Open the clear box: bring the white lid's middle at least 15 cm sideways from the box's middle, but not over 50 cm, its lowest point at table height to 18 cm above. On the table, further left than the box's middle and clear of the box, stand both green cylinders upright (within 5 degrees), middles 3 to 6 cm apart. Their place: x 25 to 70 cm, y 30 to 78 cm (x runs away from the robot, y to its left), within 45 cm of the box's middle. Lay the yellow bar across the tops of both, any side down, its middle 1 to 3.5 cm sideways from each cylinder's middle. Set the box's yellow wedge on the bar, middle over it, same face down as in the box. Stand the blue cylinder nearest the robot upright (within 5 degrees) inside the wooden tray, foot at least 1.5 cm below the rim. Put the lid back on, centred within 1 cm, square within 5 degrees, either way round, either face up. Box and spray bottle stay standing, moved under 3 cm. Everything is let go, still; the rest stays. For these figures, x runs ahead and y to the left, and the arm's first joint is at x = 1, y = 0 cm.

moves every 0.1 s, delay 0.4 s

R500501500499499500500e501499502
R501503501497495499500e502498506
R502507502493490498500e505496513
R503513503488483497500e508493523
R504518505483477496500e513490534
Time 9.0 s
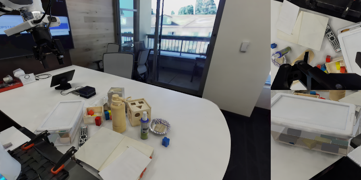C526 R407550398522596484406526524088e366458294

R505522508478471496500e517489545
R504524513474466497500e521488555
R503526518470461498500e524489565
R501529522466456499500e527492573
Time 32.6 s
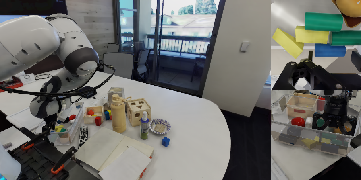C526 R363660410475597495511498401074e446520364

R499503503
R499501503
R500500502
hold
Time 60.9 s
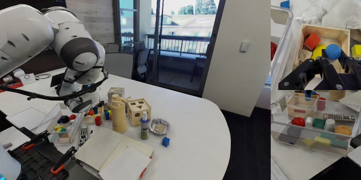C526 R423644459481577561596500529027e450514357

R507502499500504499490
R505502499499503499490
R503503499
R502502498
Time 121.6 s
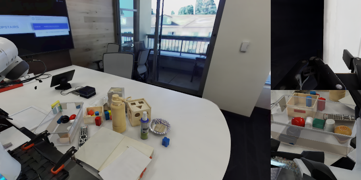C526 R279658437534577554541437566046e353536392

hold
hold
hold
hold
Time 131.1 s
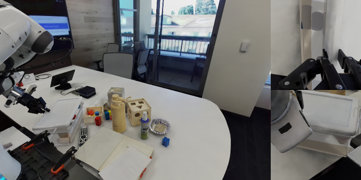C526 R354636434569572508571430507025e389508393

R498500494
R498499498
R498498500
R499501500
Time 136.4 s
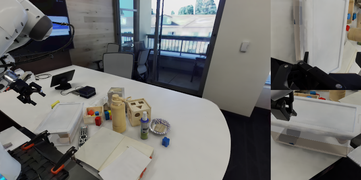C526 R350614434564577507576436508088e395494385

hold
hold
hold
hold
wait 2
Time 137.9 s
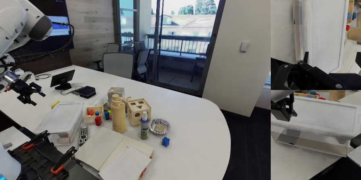C526 R350614433564576507576435508088e395494385

done
